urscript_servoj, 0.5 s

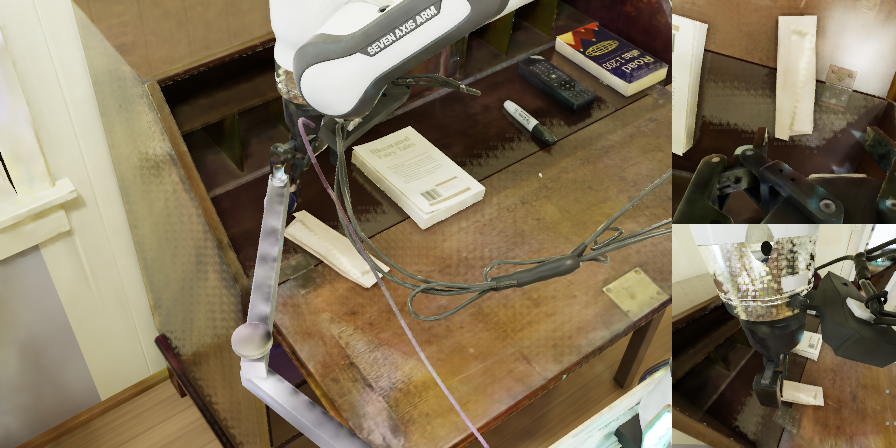R joints 13 13 13 -120 -7 133 14, 520 244 136, 1 -2 -100, -29 96 -2, 88. Camera -197 674 906, 59 -38 -72, -55 -84 0
servoj([0.2207, 0.2273, 0.2288, -2.0913, -0.1166, 2.3144, 0.2438])
rq_move(1)

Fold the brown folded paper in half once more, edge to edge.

servoj([0.2061, 0.2376, 0.2421, -2.0904, -0.0865, 2.3134, 0.2106])
rq_move(0)
